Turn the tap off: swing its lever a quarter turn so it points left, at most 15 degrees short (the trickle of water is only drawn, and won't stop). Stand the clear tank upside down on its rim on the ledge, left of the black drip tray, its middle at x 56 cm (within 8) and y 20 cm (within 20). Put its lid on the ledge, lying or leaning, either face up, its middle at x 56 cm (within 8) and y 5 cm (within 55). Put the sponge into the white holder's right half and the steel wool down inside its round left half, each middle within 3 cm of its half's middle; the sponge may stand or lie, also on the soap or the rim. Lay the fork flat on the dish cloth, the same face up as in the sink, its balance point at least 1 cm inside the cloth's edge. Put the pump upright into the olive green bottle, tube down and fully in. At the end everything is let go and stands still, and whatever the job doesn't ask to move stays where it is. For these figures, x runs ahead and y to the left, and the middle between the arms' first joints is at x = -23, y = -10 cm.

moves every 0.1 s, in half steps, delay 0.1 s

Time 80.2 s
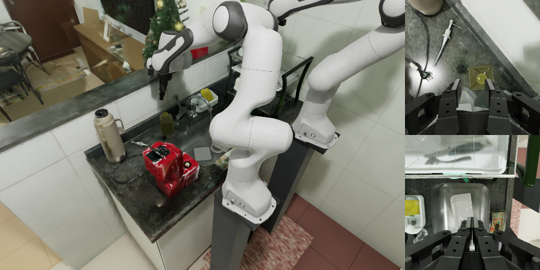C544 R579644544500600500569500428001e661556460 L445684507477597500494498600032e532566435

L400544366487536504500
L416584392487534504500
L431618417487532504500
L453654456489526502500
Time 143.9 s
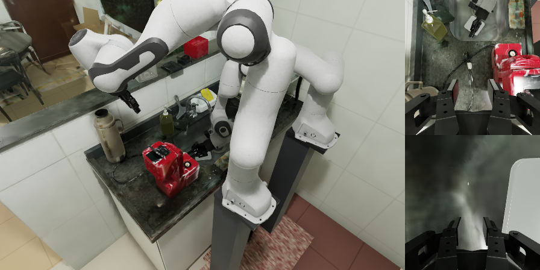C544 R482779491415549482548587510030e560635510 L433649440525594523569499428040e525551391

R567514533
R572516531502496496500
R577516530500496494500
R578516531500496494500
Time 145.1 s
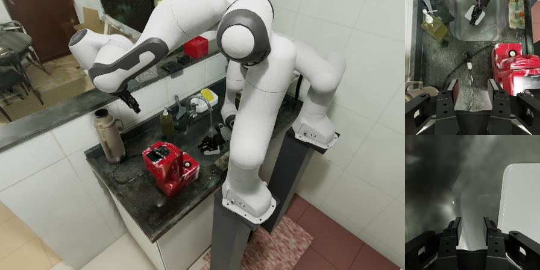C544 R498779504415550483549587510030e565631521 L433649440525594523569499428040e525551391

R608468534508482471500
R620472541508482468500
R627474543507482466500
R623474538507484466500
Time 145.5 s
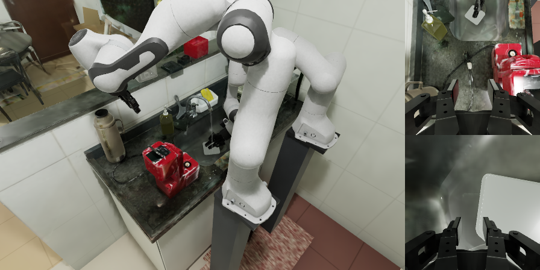C544 R511778509423561480558579519030e566623522 L433649440525594523569499428040e525551391

R616474537504486466500
R595474526502488473500
R577474521501490477500
R551476510499494484500
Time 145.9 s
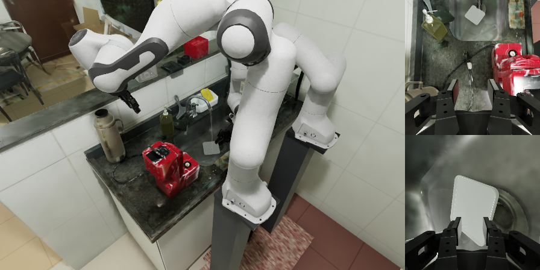C544 R526777515434571477566570527030e567617523 L433649440525594523569499428040e525551391

R532480503498498489500
R520482501496498490500
R516482499497500491500
R513482499496500493500
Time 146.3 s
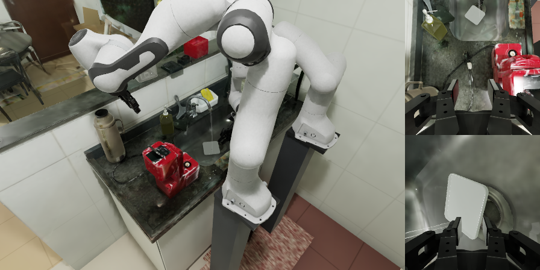C544 R530776516436573477568568529030e568615523 L433649440525594523569499428040e525551391

R511482500496500493500
R510484499497500494500
R506488500
R504494499
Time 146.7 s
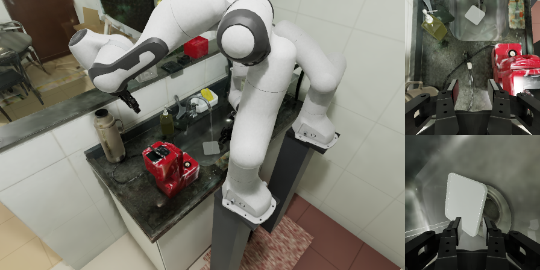C544 R531775516438575476569567527030e568614522 L433649440525594523569499428040e525551391

R502500496
R500504497
R501504499
R501504501
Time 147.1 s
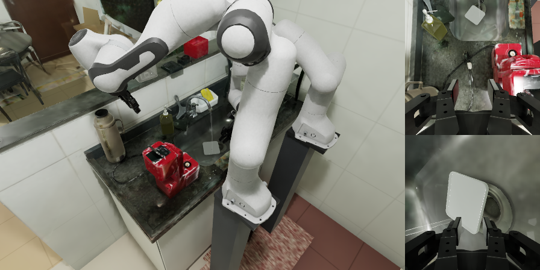C544 R532774515439575476570566527030e568612521 L433649440525594523569499428040e525551391

R500504503
R500504503
R499504501
R499504501
R499504501
R499504501
R495526494500502500500
R491548487500506500500
R484558485500506500500
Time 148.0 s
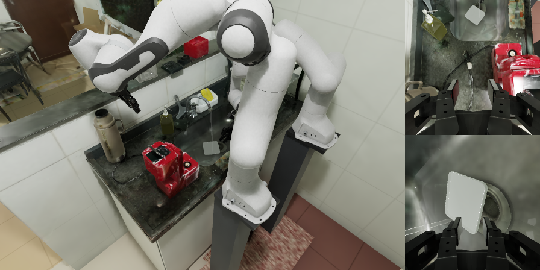C544 R532774516439575476570566527030e567613521 L433649440525594523569499428040e525551391

R477562484501508501500
R469556485501506501500
R464548487503506503500
R462536489
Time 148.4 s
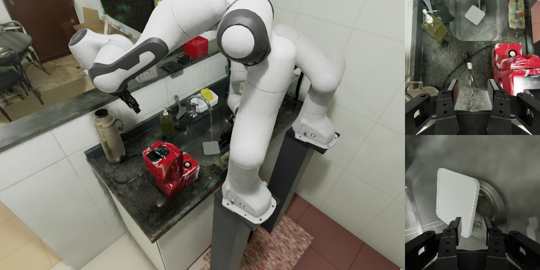C544 R531781513439575476571566526030e566619521 L433649440525594523569499428040e525551391

R462528492
R465526492
R466526490
R475522493
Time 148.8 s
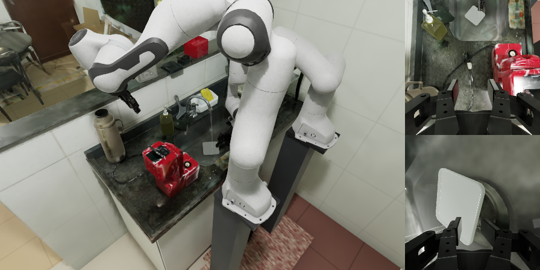C544 R527783512438575476570567526030e565622519 L433649440525594523569499428040e525551391

R479520495
R482518495
R482518495
R482518495
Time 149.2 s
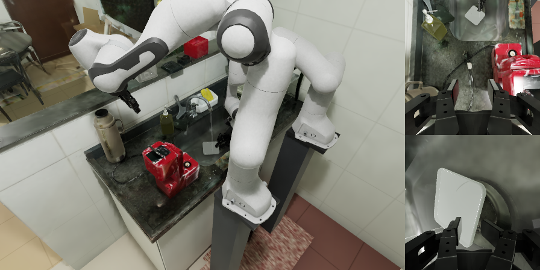C544 R526784512438575476570566526030e564622519 L433649440525594523569499428040e525551391

R482518495
R482518495
R482518495
R482518495
R482518495
R482518495
R482518495
R482518495
R482518495501504499470
R482518495501504499470
R480512494500504500473
R483504494500504500482
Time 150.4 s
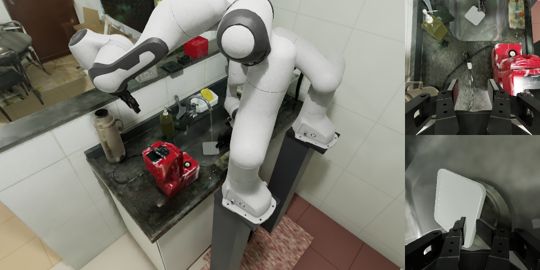C544 R525784512438575476570566526014e564623519 L433649440525594523569499428040e525551391

R493496496501504499491
R500494494
R510468499
R517444503
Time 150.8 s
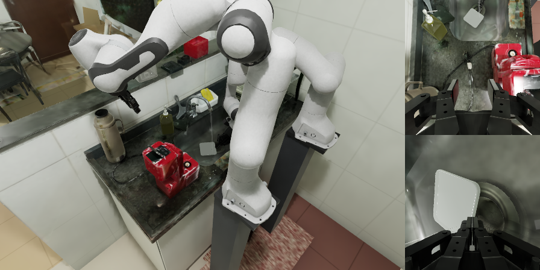C544 R524783512437574477570567526001e564622518 L433649440525594523569499428040e525551391

R525414507
R531388510
R532384514
R534388513
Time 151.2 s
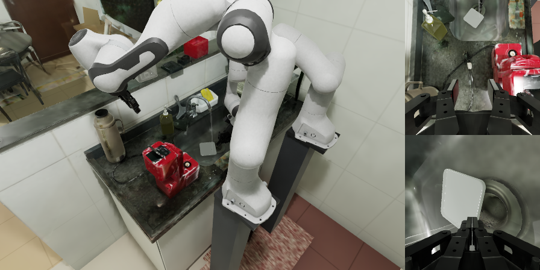C544 R525776512438575477570566526001e565616518 L433649440525594523569499428040e525551391

R529416508
R525444504
R520466501
R516478499
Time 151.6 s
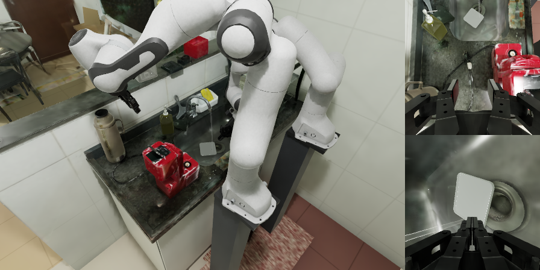C544 R527767513438575478571566526001e568606518 L433649440525594523569499428040e525551391

R513482499
R511482500
R510482502
R506486503
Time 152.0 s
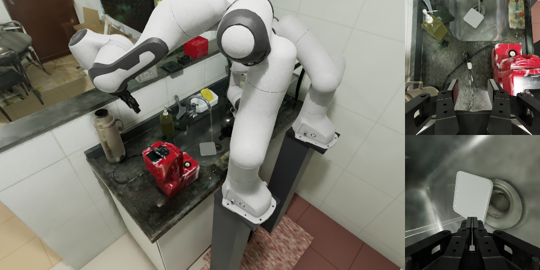C544 R529766513438576478571566526001e569604518 L433649440525594523569499428040e525551391

R501490501
R499494499
R497500494
R497502494
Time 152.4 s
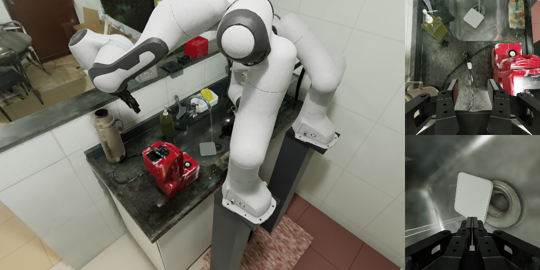C544 R530764514438575478571566526001e570603519 L433649440525594523569499428040e525551391

R497504494
R497504497
R499504499
R497504500
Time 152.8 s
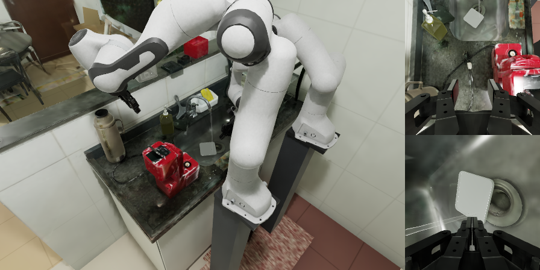C544 R529764513438575478571566526001e570603519 L433649440525594523569499428040e525551391

R499504501
R499504501
R499504501
R496524504500500500529
R491544508500498500529
R487562509500496500526
R485576514500496500518
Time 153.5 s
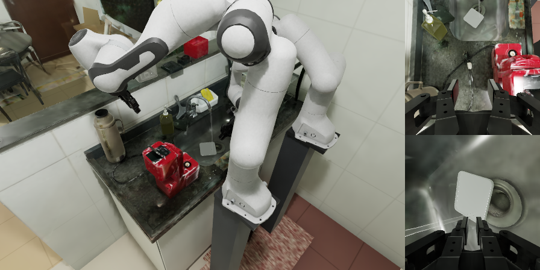C544 R529765513438575478571566526016e569604519 L433649440525594523569499428040e525551391

R487574515500496500510
R488570517
R492550515
R494534514
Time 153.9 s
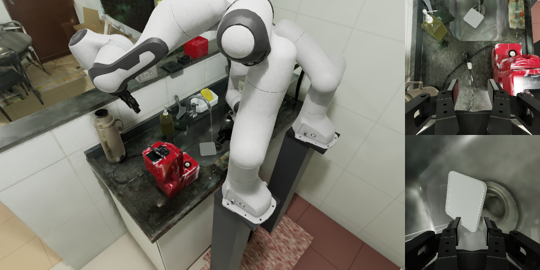C544 R528774514439575476570566527030e567612520 L433649440525594523569499428040e525551391

R497520511
R497512511
R497508511
R498508510
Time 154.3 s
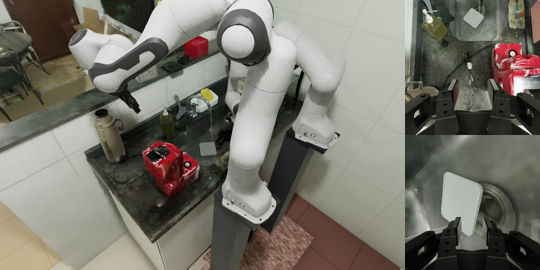C544 R527776514439575476570566527030e567615520 L433649440525594523569499428040e525551391

R500508508
R500506503
R500504500
hold
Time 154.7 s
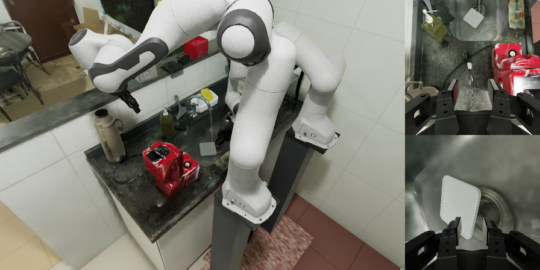C544 R527777516438575476570566527030e567616521 L433649440525594523569499428040e525551391

hold
hold
hold
hold
hold
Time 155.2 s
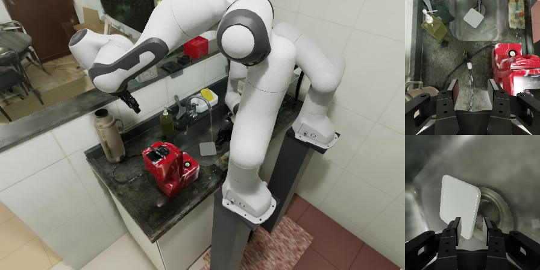C544 R527777516438575476570566527030e566616520 L433649440525594523569499428040e525551391

hold
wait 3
R492516497
R485536492
R479544489
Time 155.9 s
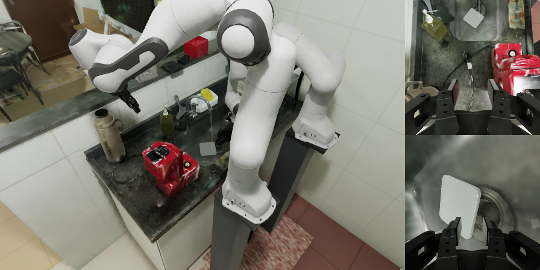C544 R526777515438575476570566527030e566617520 L433649440525594523569499428040e525551391

R478550488
R476546489
R475540491
R473530492
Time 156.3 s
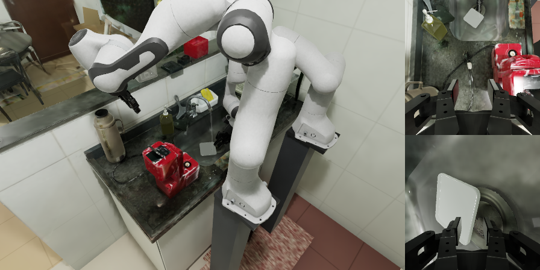C544 R524782514438575475569566528030e564621519 L433649440525594523569499428040e525551391

R473524492
R473520492
R475516491
R482514492
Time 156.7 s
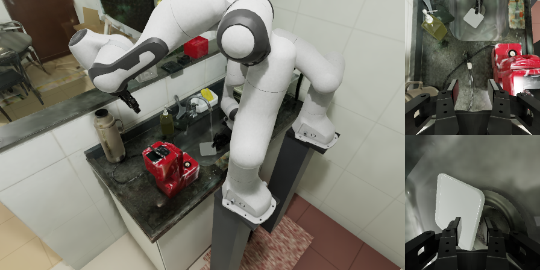C544 R520785513438574474568567528030e563624517 L433649440525594523569499428040e525551391

R490514495
R496512498502504496500
R500512500502504496500
R500510500502504496500
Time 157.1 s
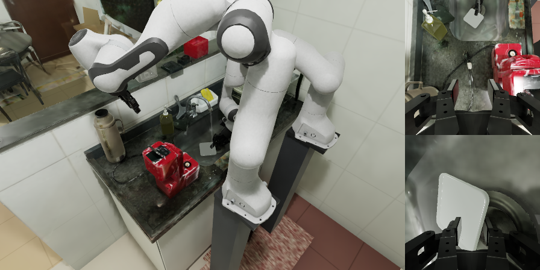C544 R518785512438574474568567528030e563625516 L433649440525594523569499428040e525551391

R500510500502504496500
R497508500
R497506500
R500504503
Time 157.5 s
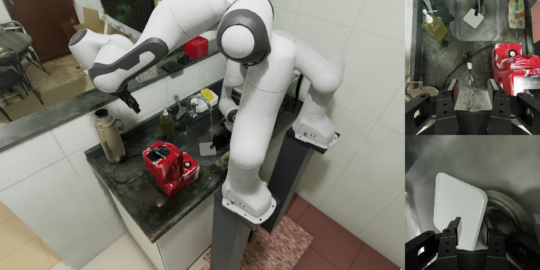C544 R518786512439575475570566528030e563626516 L433649440525594523569499428040e525551391

R501504504
R503504503
R503504503
R503504503
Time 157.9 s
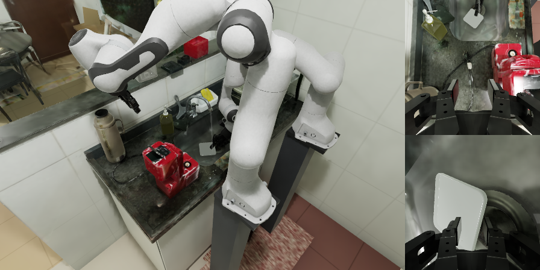C544 R518786512439575475570566527030e563626517 L433649440525594523569499428040e525551391

R503504503
R503504503
R503504503
R501504501
R501502501503500500470
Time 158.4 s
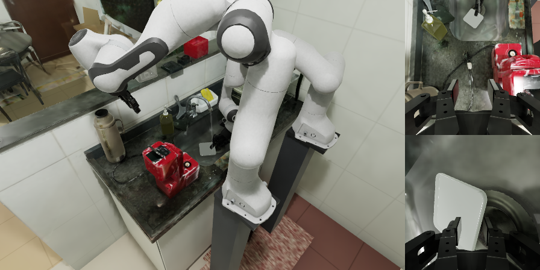C544 R518786512439575475570566527030e563626517 L433649440525594523569499428040e525551391

R501502501503500500470
R501498501500500500472
R507492499501500499475
R507484499501500499475
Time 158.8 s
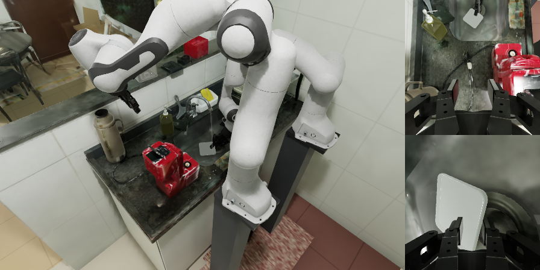C544 R518785512438575476570566527025e563625517 L433649440525594523569499428040e525551391

R508478500501500499475
R515454502
R524428505
R532402508
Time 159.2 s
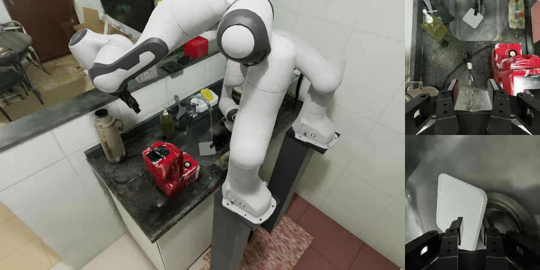C544 R518784513438575476570566527023e564623518 L433649440525594523569499428040e525551391

R541382509501498499478
R545384504500498497481
R545390499499496499484
R539418491499494499487
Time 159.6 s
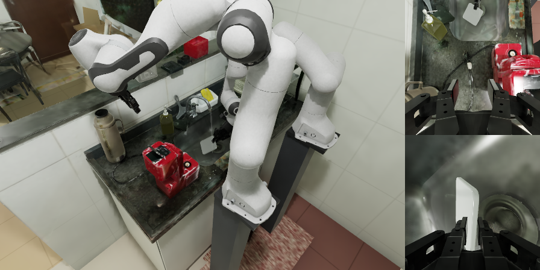C544 R520772516438575478571566526011e566613518 L433649440525594523569499428040e525551391

R530440486499494499489
R525460482499492499491
R518468481497492500492
R512470483497492503492
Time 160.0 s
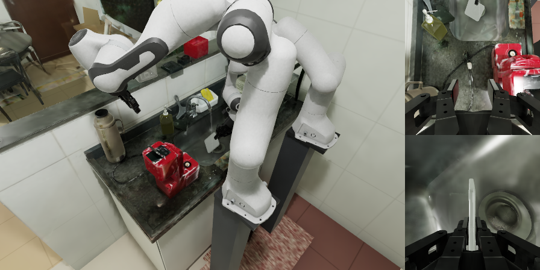C544 R523768516439576479571565526008e568607519 L433649440525594523569499428040e525551391

R509468483497492503492
R505470487497494503492
R502474490
R499482493
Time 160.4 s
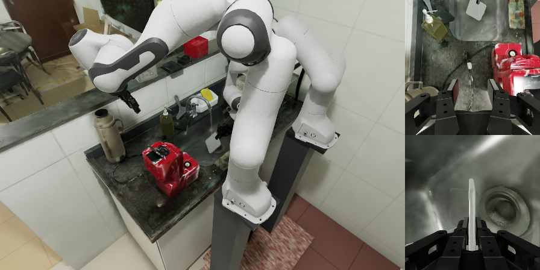C544 R524766515439576477571565528008e568605518 L433649440525594523569499428040e525551391

R499490496
hold
R500504500
R499506501
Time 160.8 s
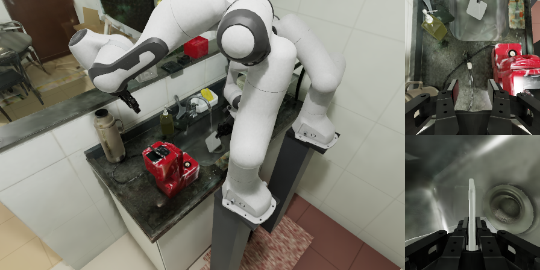C544 R524763514439575476570566529008e569603518 L433649440525594523569499428040e525551391

R498506504
R498508504
R498508504
R497508503
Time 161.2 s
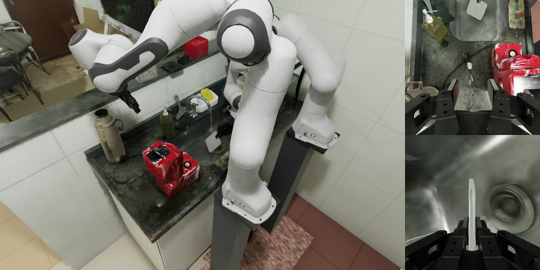C544 R524763514439575475570566527008e569603518 L433649440525594523569499428040e525551391

R497508503
R499508501
R499508501
R499506501
R499504501
hold
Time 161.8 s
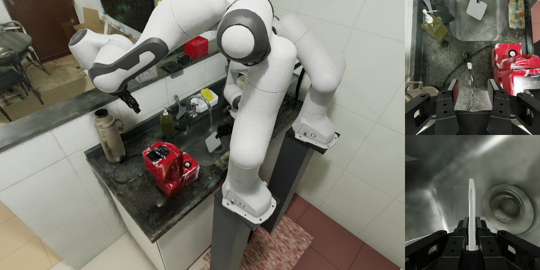C544 R524764514439575475570566527008e569604518 L433649440525594523569499428040e525551391

hold
hold
hold
R518462505503496497492
R534422510504492493492
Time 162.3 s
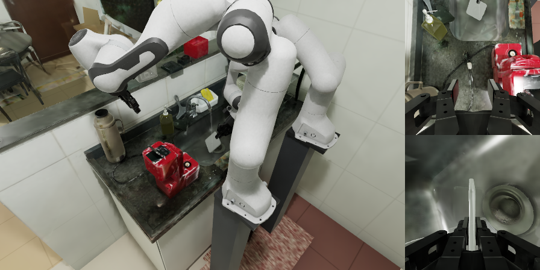C544 R524764514439575475570566527008e569603518 L433649440525594523569499428040e525551391

R555374515506488489492
R569332518506486486492
R570302517508486488492
R569288512507488490492
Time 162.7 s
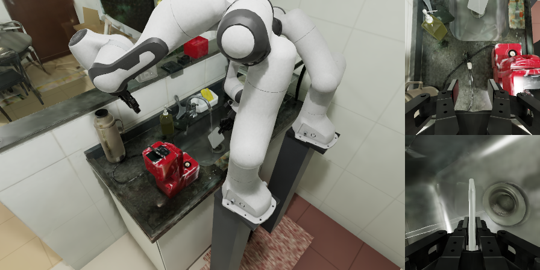C544 R529753517444578472571563533008e574592516 L433649440525594523569499428040e525551391

R559282505504492496492
R550282498
R537286490500498503492
R526288487500500506492
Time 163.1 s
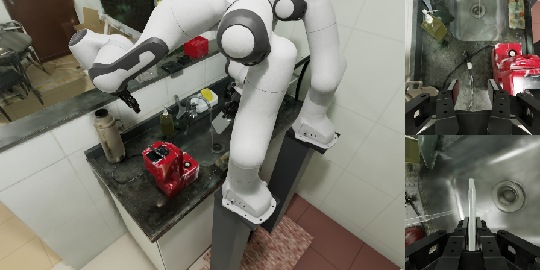C544 R534725520447579470570561537008e591569508 L433649440525594523569499428040e525551391

R520290487500502508492
R518292484498502510492
R515294484495502513492
R513296482494504514492
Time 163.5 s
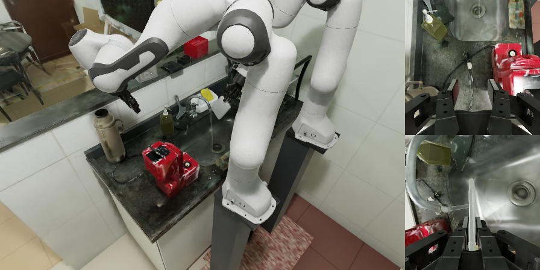C544 R532696520445577469568564537008e612555494 L433649440525594523569499428040e525551391

R497304479494506517492
R480312475494508520492
R442344464492510527492
R409374459489510529492
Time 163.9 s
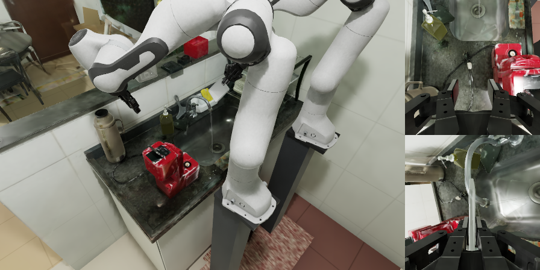C544 R528668519437571467563571533008e632550481 L433649440525594523569499428040e525551391

R372424450489512532492
R343460449487514534492
R326496451489516535492
R319524461492516532492
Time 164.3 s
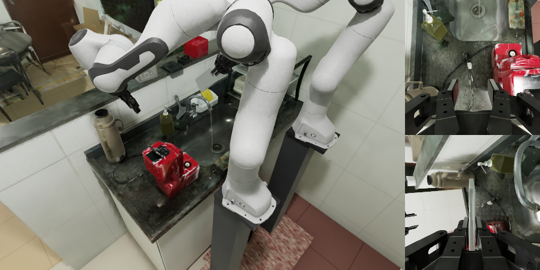C544 R507652510423554467549584522008e631550479 L433649440525594523569499428040e525551391

R314540468493516531492
R311544474495518530492
R308542476495518530492
R307538472496520531492
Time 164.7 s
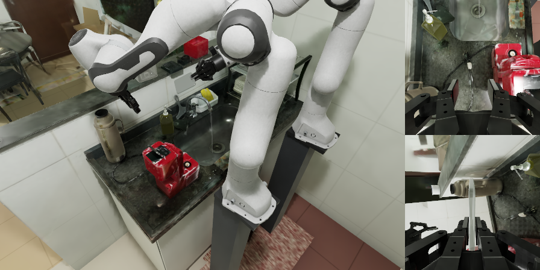C544 R485655504414540469538592514008e615553486 L433649440525594523569499428040e525551391

R306534470495518532492
R306532468495518532492
R306534476495520532492
R304536486495520530492
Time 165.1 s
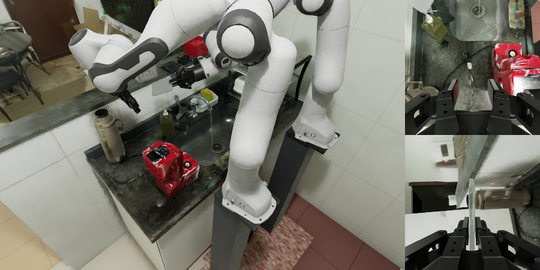C544 R459658499406524474523597506008e595562493 L433649440525594523569499428040e525551391

R304542507498522527492
R304546524498522524492e366640515
R319548543499522520492
R332548555501522516492
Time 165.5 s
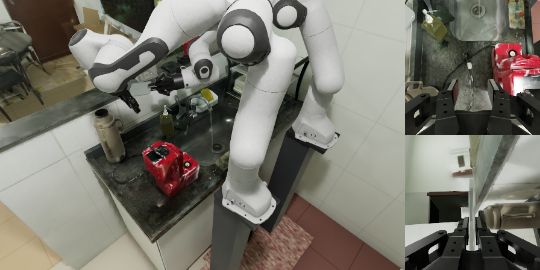C544 R433663498402511481511599500008e577577496 L433649440525594523569499428040e525551391

R361542553502520511492
R385538547504518507492
R417534534506514503492
R440530523504510502492e467576512
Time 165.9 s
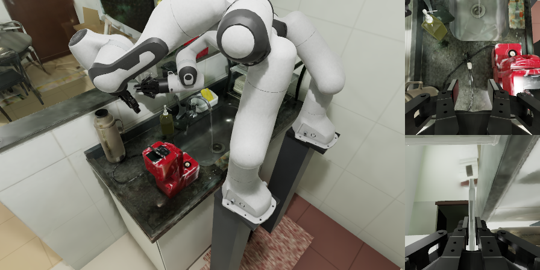C544 R416669505401504488504600499008e565594498 L433649440525594523569499428040e525551391

R458530517504508499492e478560515
R468530513504508499492
R478520512504506499492
R484512509504506499492
